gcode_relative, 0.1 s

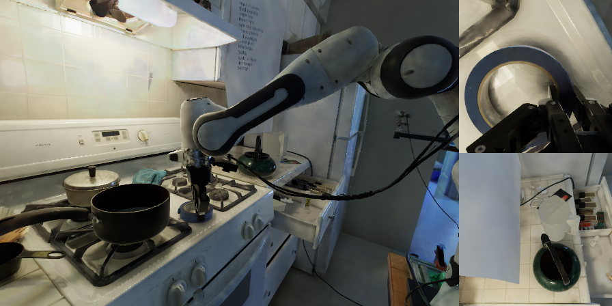R 655 187 205, -5 -8 -100, -82 57 0, 18. Camera 259 671 544, 53 -82 -22, -83 -55 8

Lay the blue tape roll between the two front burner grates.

G91 G1 X-0.1 Y-0.1 Z-0.5 A0.0 B0.0 C0.0 S0.1
